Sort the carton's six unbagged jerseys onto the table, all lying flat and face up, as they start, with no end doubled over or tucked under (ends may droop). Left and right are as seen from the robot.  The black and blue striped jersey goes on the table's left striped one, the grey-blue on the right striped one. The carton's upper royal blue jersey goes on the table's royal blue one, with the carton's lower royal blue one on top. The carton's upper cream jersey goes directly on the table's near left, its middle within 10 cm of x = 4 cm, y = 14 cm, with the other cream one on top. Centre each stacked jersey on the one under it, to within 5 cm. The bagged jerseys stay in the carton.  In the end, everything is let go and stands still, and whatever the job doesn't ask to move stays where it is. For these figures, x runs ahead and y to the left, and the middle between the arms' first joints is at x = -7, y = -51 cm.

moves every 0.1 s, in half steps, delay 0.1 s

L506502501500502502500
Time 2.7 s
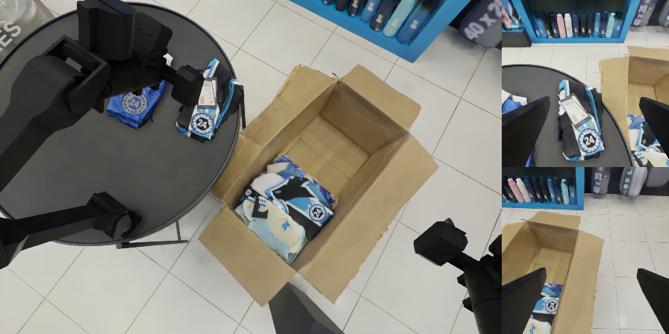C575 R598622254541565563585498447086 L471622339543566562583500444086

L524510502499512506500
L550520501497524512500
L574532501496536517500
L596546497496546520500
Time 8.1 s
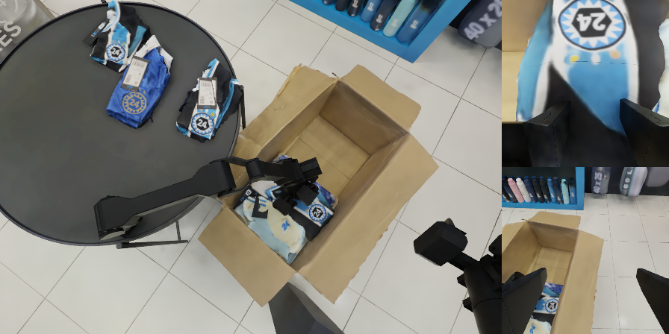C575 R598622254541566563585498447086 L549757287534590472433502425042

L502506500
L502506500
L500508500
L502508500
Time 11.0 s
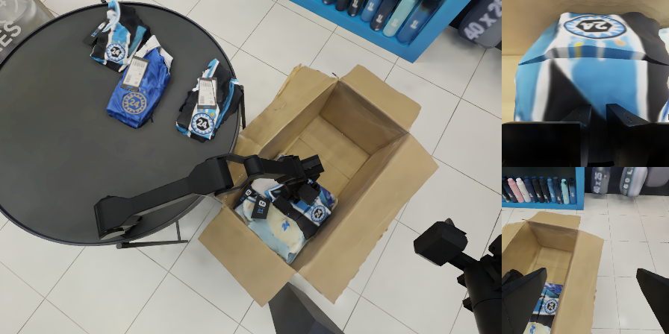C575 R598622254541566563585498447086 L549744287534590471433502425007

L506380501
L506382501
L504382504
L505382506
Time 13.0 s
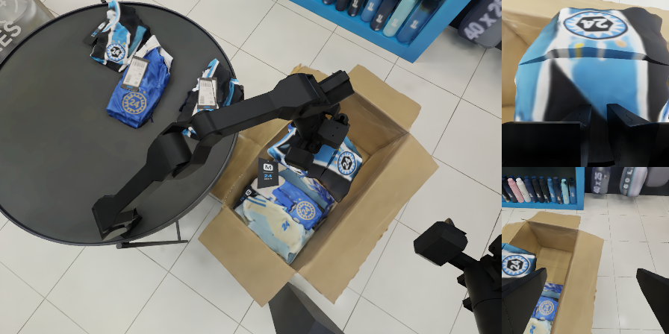C575 R598622254541566563585498447086 L549675310539590480451502413007

L504492502
hold
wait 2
L495500511500496500493
L490500537500488498493
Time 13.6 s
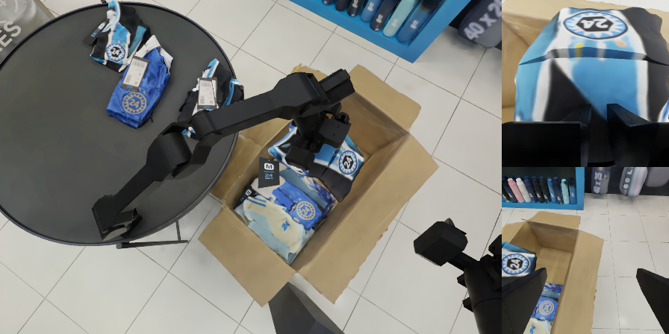C575 R598622254541566563585498447086 L549674310540590481451503413007

L476498579500476498493
L458496621502464498493
L437494653502454498493
L415492677502444498493
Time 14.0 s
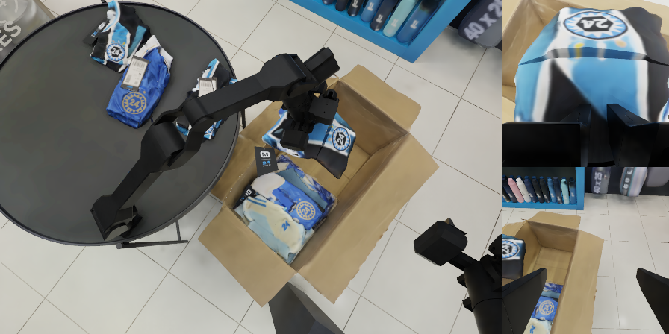C575 R598622254541566563585498447086 L542674332544589491472504404007

L388492694502436498493
L359490703504430496493
L329490702504426496493
L302488694504422496493
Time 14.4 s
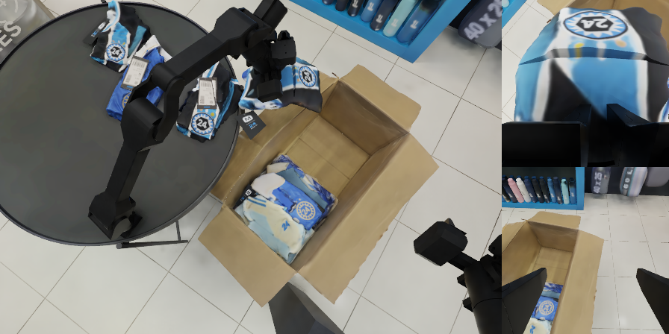C575 R598622254541566563585498447086 L515673371545588515520506402007

L277486681505420493493
L258484658505420493493
L242486634505420493493
L239484606507424493493
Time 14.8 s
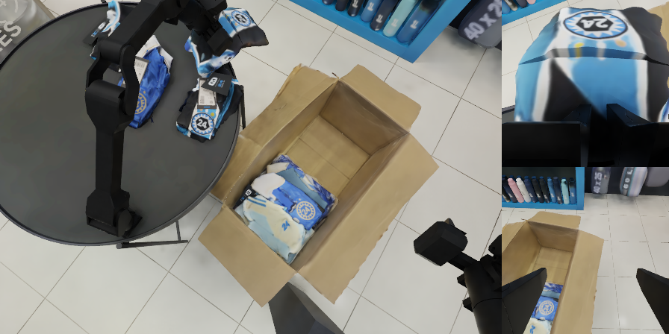C575 R598622254541566563585498447086 L468670404532586540569508428007

L244484577507428493493
L258484548507432493493
L278484528508440495493
L308488511506448495493
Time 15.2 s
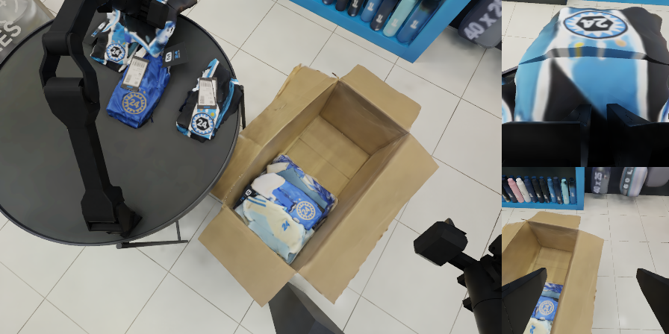C575 R598622254541566563585498447086 L418668416512583555595507469007

L343490499506458495493
L385492495504468498493
L433494495504482500493
L476496498502494500493
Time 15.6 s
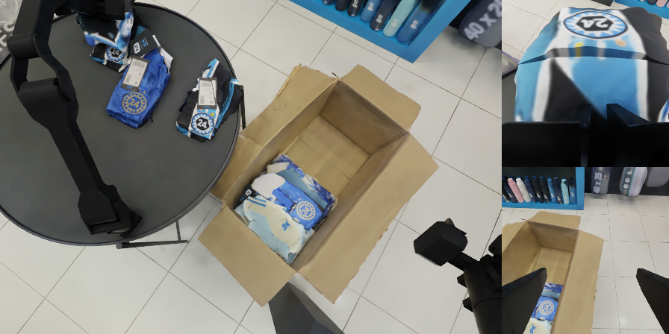C575 R598622254541566563585498447086 L394666416499581558599507492007

hold
hold
hold
hold
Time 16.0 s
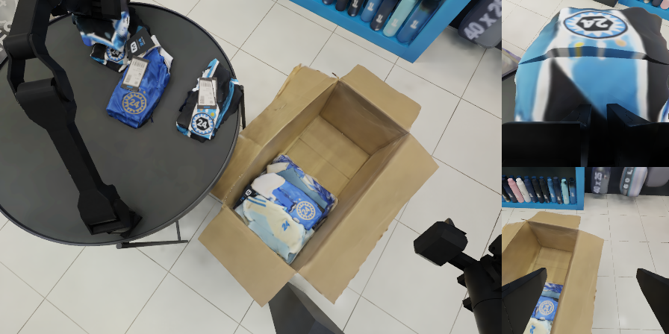C575 R598622254541566563585498447086 L394666416499581559599506492007

L500504500
L500506502
L500510502
L500510502
L500506502
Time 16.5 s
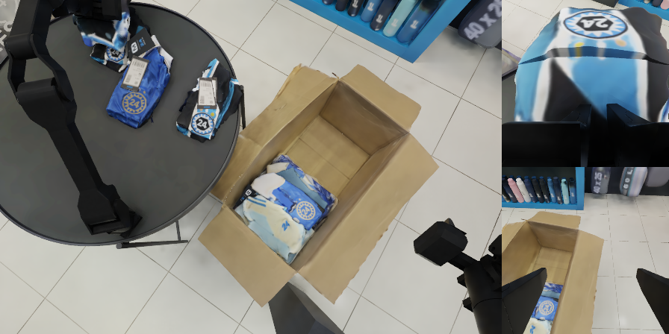C575 R598622254541566563585498447086 L394667416499581559599507492007

L500508500
L500508500
L500510502
L500506502
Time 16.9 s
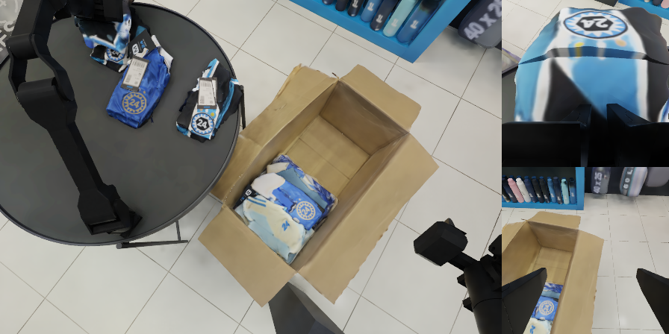C575 R598622254541566563585498447086 L394669416499581559599507492007

L500508502
L500508502
L500508502
L500508502
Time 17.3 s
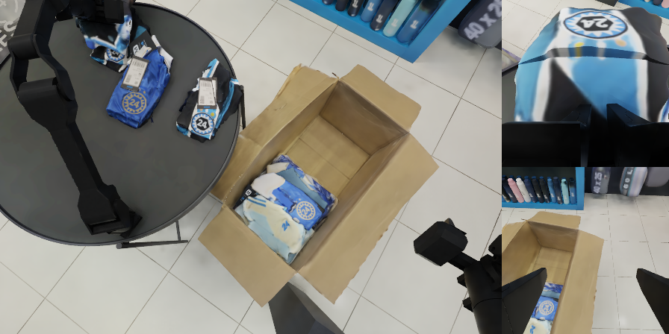C575 R598622254541566563585498447086 L394671417499581559599507492007

L500510502
L500508500
L500506500
L500508502
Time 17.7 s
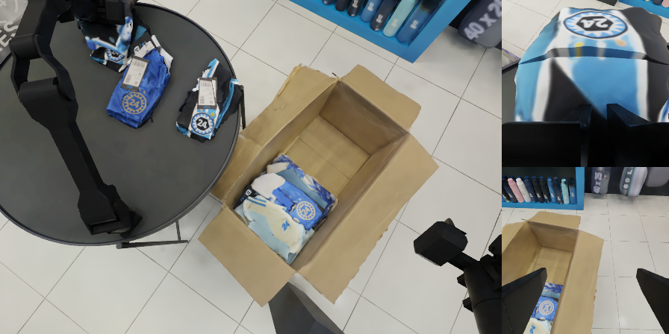C575 R598622254541566563585498447086 L394672417500581559599506492007

L500508502
L500508502
L500508502
L500508500
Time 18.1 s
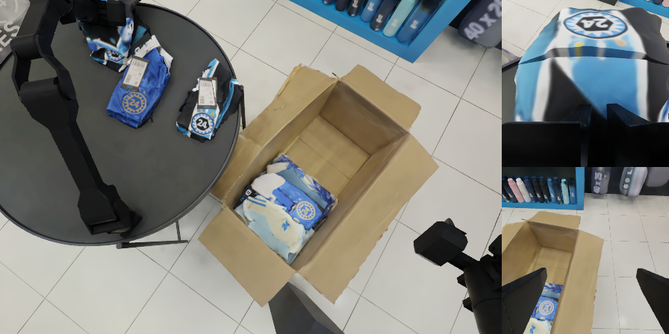C575 R598622254541566563585498447086 L393674417499581559599507492007

L500508502
L500510502
L500508502
L500508500
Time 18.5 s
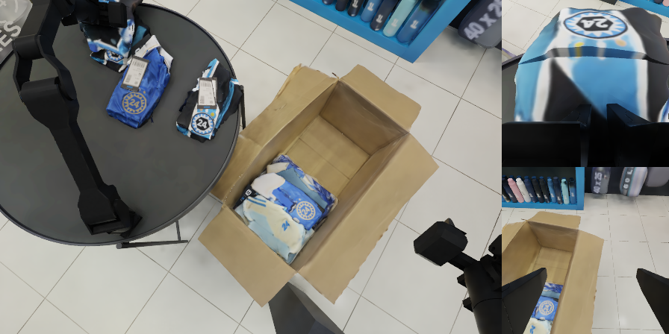C575 R598622254541566563585498447086 L393676418499581559599507492007

L500506502
L500508502
L502508502
L502510500
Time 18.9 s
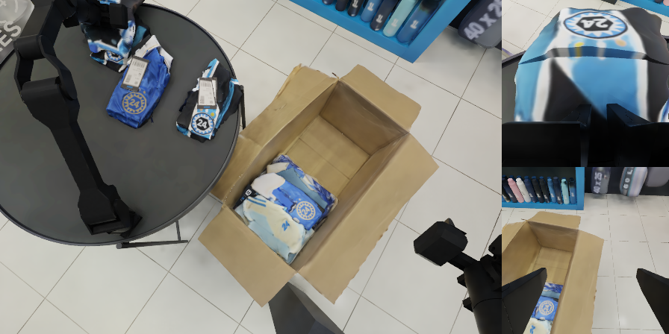C575 R598622254541566563585498447086 L393677418499581559599507492007

L502508500
L500508502
L500510500
L502510500
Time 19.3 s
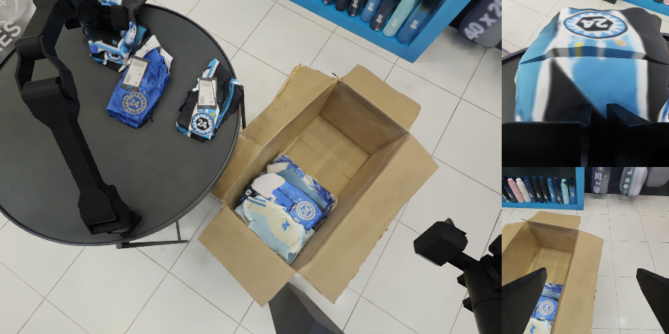C575 R598622254541566563585498447086 L393679418500581559599507492007

L502510500
L500506500
L500508500
L500510500
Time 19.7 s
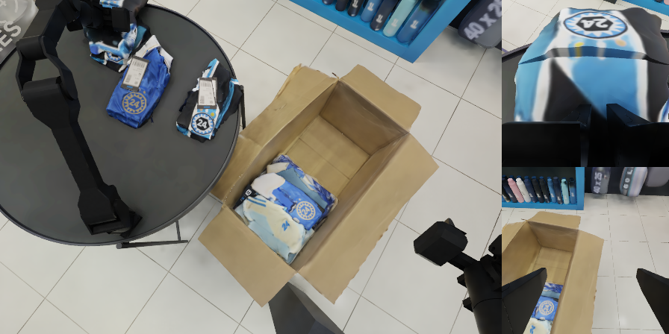C575 R598622254541566563585498447086 L393680418500581559599507492007

L500512498
L500510500
L502508500
L502508500
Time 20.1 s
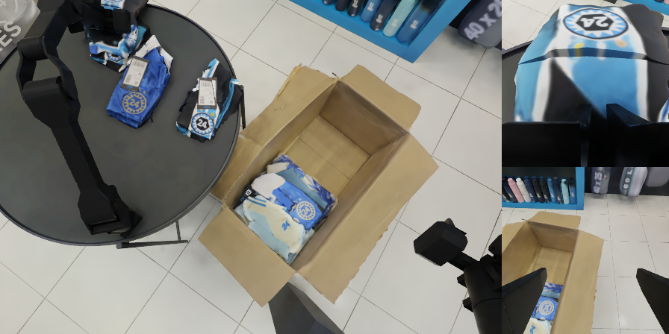C575 R598622254541566563585498447086 L393682418499581559599507492007

L500510498
L500514498
L500500500
L500500500
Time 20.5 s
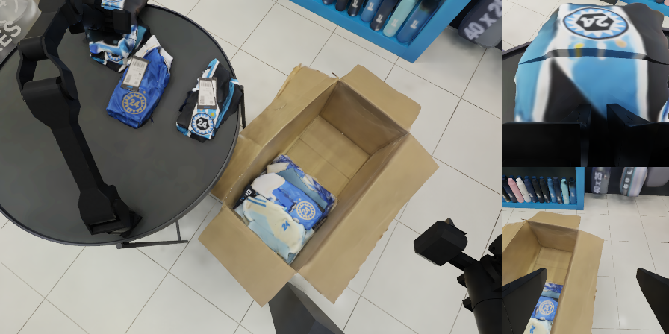C575 R598622254541566563585498447086 L393682419499580560599507492007

L500504498
L500504498
L500504498
L500506498
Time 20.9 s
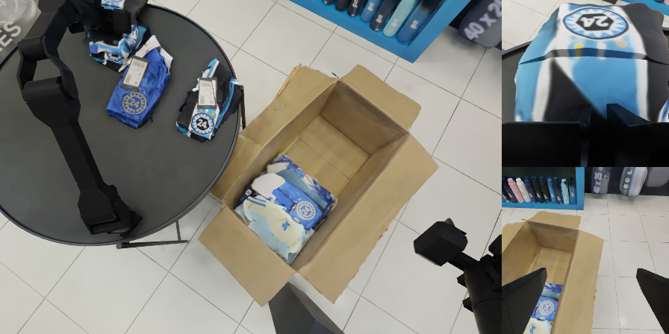C575 R598622254541566563585498447086 L393682418499580559599507492007

L502504500500500500518
L500504500500500500518
L500502500500500500516
hold
hold
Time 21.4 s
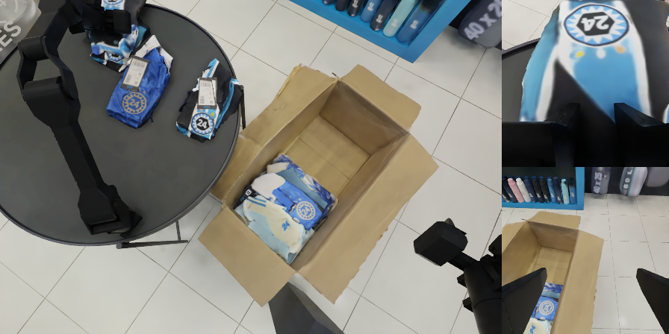C575 R598622254541566563585498447086 L393682418499580560599507492025

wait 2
L500484498
L500466498
L500442502506500501529
L500428504510500501529
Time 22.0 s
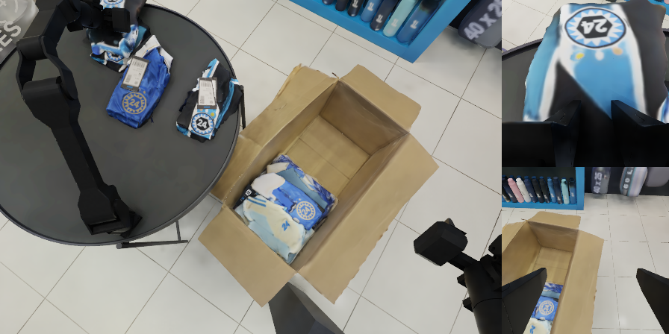C575 R598622254541566563585498447086 L393679418499581559599507492031

L498436504512500503540
L500450504510500503529
L500474502506500501520
L500490500
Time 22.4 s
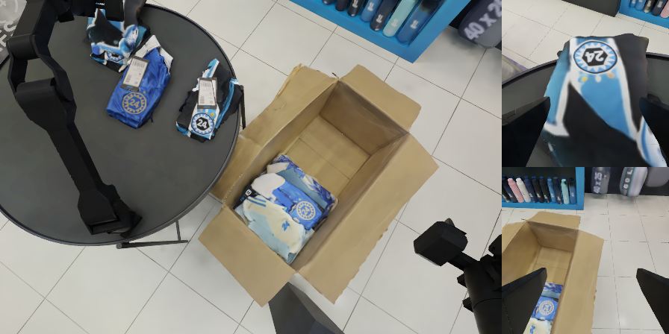C575 R598622254541566563585498447086 L393668419499577564599508492086

hold
hold
L498494502
L500494502
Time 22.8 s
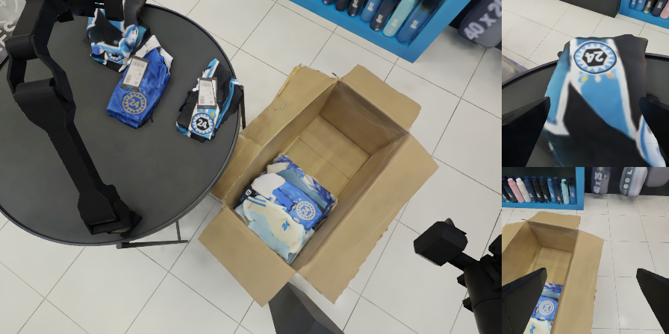C575 R598622254541566563585498447086 L393668419499576564599508492086

hold
hold
hold
L512502501500504500500
L544508502498512502500
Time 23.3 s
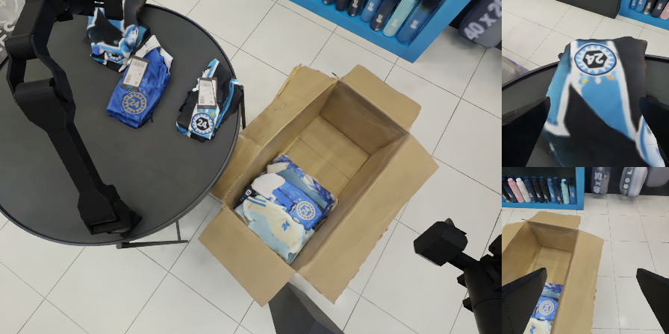C575 R598622254541566563585498447086 L394668419499576565599508492086

L591514503494522505500
L639522500490536505500
L678528491489546507500
L711534475489556509500
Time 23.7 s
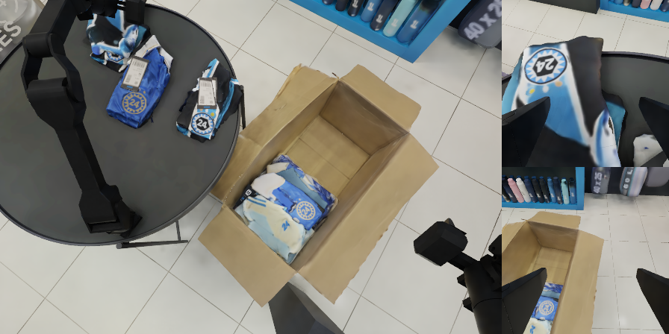C575 R598622254541566563585498447086 L419671418510580560595510470086

L737540453489562511500
L752542425487570513500
L759544396487576515500
L756544366487580515500
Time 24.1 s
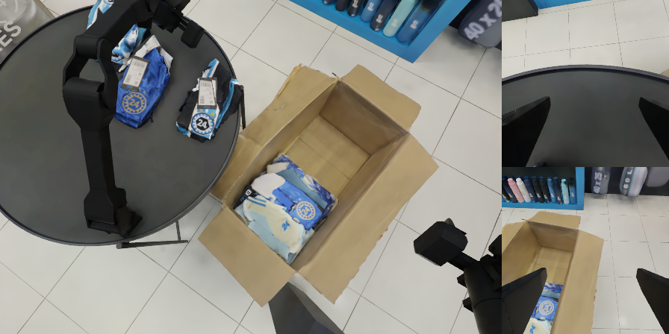C575 R598622254541566563585498447086 L468678404528586543569513429086

L745546337489582515500
L729544313489582515500
L703544293491582515500
L675538280493582515500
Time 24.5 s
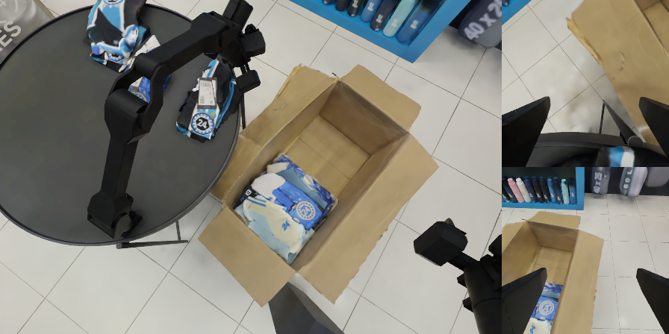C575 R598622254541566563585498447086 L514687368537591517517511402086

L645536275495580515500
L613532278495574515500
L584530289495568513500
L560524309497562510500
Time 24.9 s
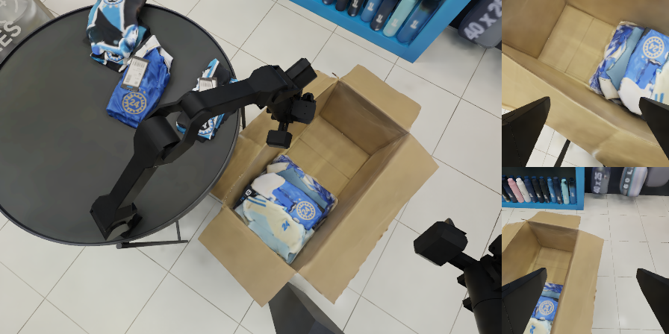C575 R598622254541566563585498447086 L537693323532595495464507407086

L538520335497554508500
L523518367499542508500
L511514403499530506500
L504508443500518502500
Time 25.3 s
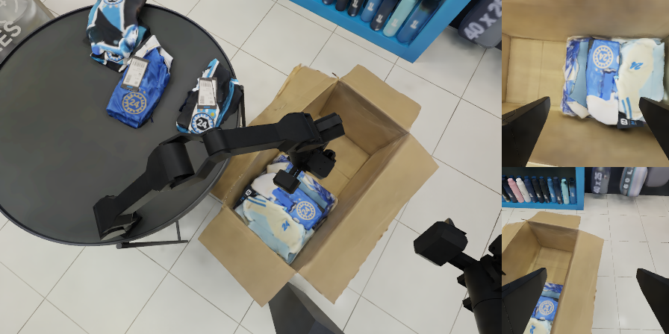C575 R598622254541566563585498447086 L543696296524596484437503422086

L500504478500508500500
hold
hold
hold
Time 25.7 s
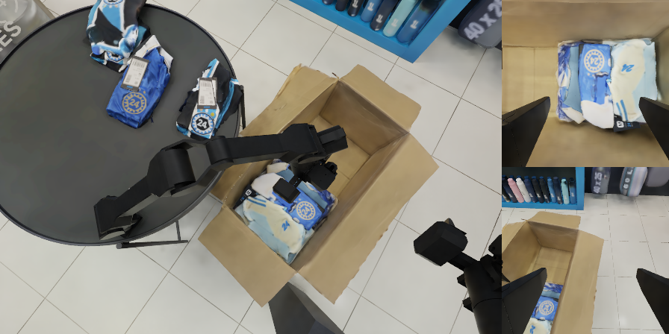C575 R598622254541566563585498447086 L543696293523596484435503424086

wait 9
L504516502
L515562507
L525624508
L523674506
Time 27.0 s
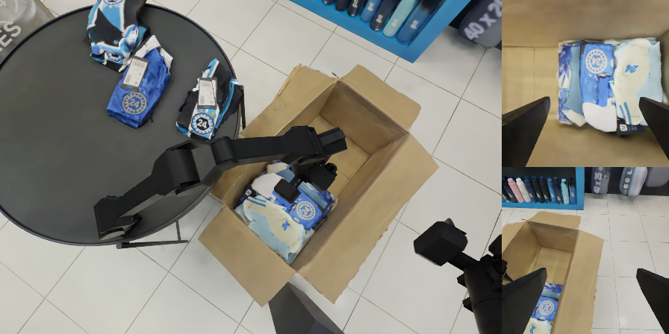C575 R598622254541566563585498447086 L545708294524596484435503424086

L512702503
L496706498
L481690494
L477652488
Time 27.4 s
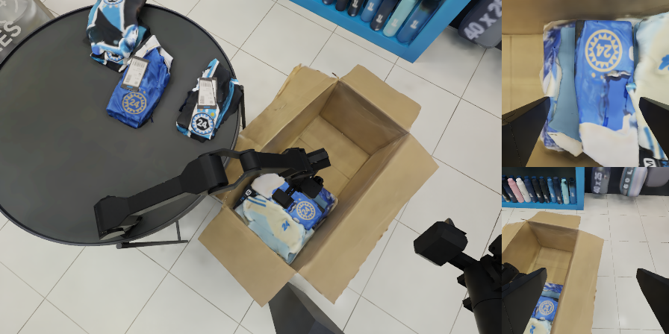C575 R598622254541566563585498447086 L543748293523596483435503424086

L481594492
L494538497
L502506500
hold
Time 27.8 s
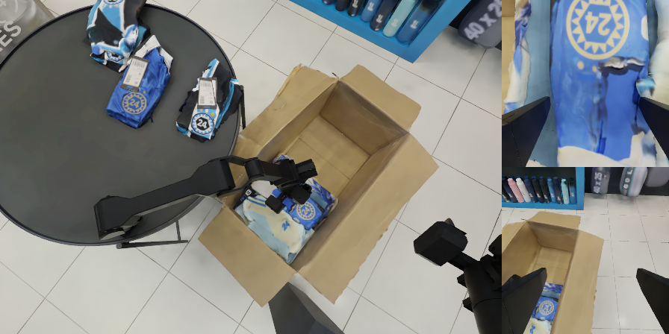C575 R598622254541566563585498447086 L541759292524596483435503424086

hold
hold
L498504500500500502460
L496508502500500502460
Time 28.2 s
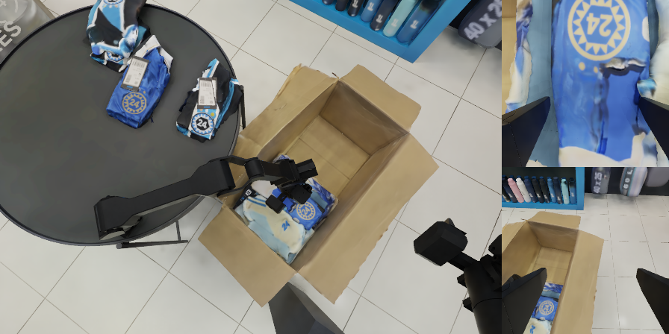C575 R598622254541566563585498447086 L541760292523596483435503424071

L496510502500500502473
L496510500500500502495
L498506500502500502508
L500506500
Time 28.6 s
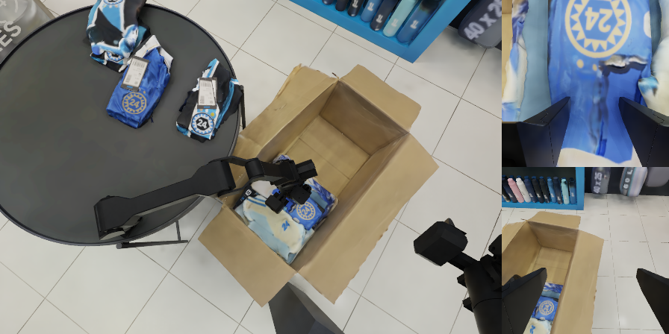C575 R598622254541566563585498447086 L540761292522596484435502424043

L500508500
L500510500
L502510500
L500508500
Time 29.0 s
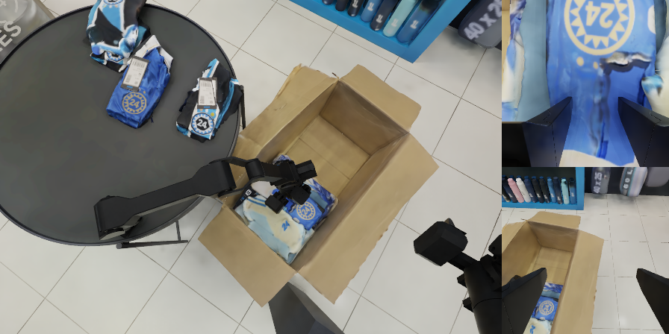C575 R598622254541566563585498447086 L540763293522596484435503424043

L500506500
L500506500
L500510498
L500510500
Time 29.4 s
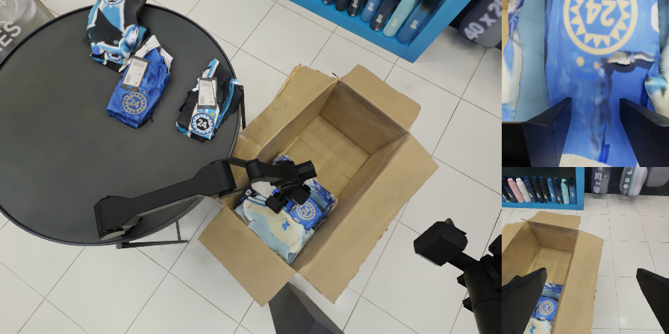C575 R598622254541566563585498447086 L540764292522596484435503424043

L498508500
L500506500
L500508500
L500510500
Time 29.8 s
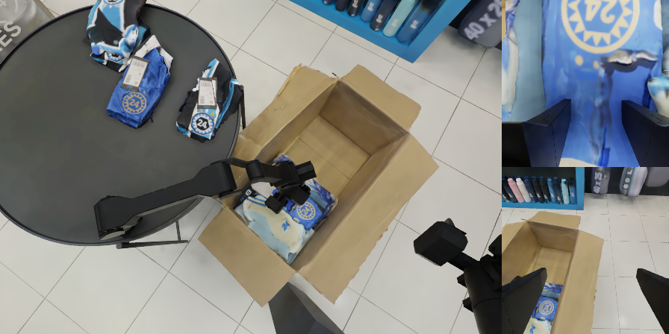C575 R598622254541566563585498447086 L540765293522596484435503424043

L500500500
L500500500
L498504500
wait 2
L498502500500500500460
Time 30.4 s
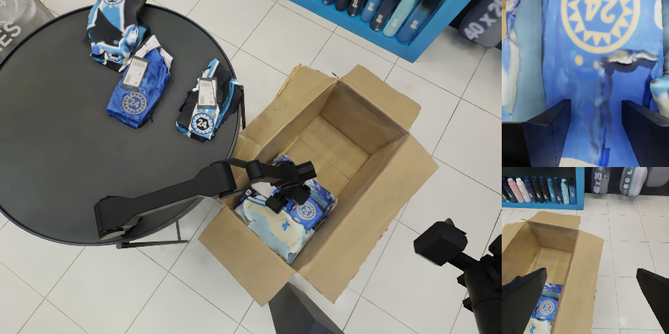C575 R598622254541566563585498447086 L540765293522596484435503424043

L498502500500500500460
L498502498500500500471
L498502496500500502492
L496504498500500502493
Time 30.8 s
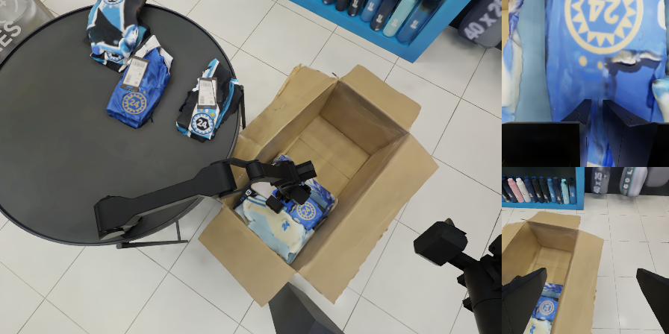C575 R598622254541566563585498447086 L541765293523596485435503424007

L498502500500500500493
L498502498500500500493
hold
hold
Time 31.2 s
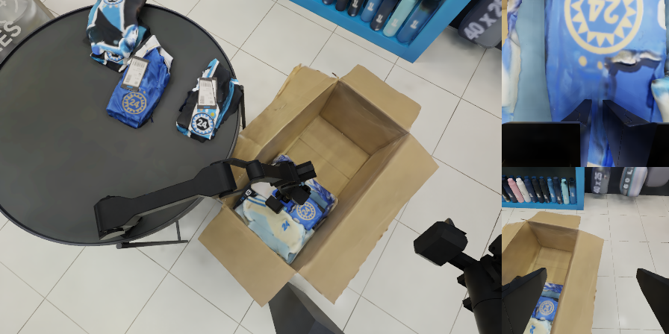C575 R598622254541566563585498447086 L541765293523596485435503424007

hold
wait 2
L500482500
L500462500
L502430502
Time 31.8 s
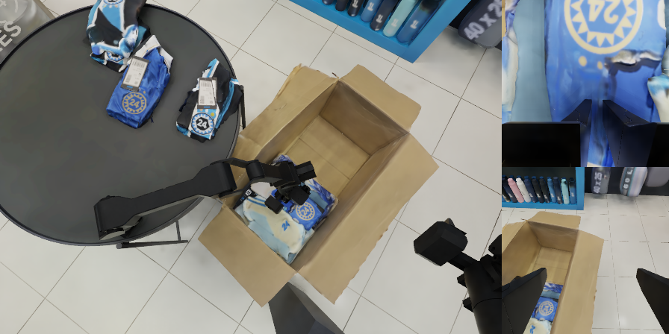C575 R598622254541566563585498447086 L539764292520597484435502424007

L508406503
L508390501
L508382501
L508378501
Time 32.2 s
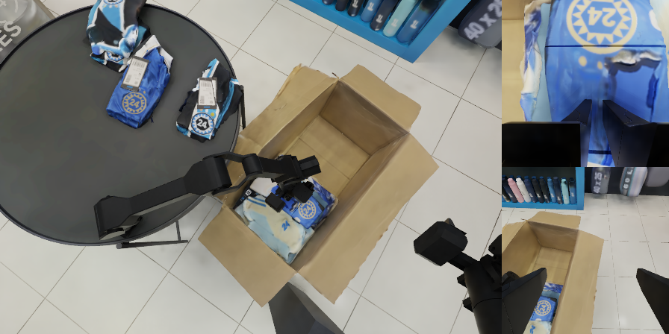C575 R598622254541566563585498447086 L540744293521597484435502424007

L506380501
L504380500
L506378501
L503380510500496498494
